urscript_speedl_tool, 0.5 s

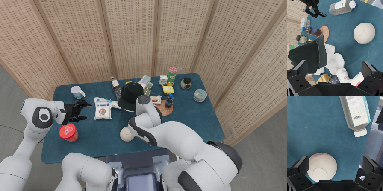R 11 1031 464, 1 100 2, 35 2 -94, 85. L -327 885 482, 72 64 26, -45 72 -53, 85. Camera 1237, 1 82 57, 100 -1 0

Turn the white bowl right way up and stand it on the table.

speedl(in_tool([-0.103, -0.051, 0.093, 0.01, 0.00, -0.17]), a=5) # right
rq_move(0) # right
speedl(in_tool([-0.003, -0.005, -0.035, 0.38, 0.36, 0.46]), a=5) # left
rq_move(0) # left
